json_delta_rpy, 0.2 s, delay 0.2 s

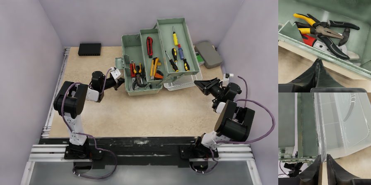R 355 -323 157, 87 46 -16, 1 -35 -94, 6. L 418 100 85, 53 -82 -20, -85 -52 -9, 0. Camera -161 15 972, 48 -1 -88, -1 -100 0

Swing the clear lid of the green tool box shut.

{"right": {"position": {"x": -3.3, "y": 14.5, "z": 24.5}, "rotation": {"roll": -7.1, "pitch": -3.2, "yaw": -0.6}, "grip": 0.00}}
